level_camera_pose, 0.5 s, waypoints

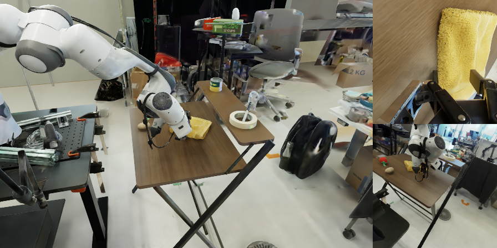R 4 641 977, 26 76 60, 28 -65 71, 55. Camera 670, 0 52 85, 100 0 0
R501660494526576560528435571055

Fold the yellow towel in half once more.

R500662495523577560527436572055
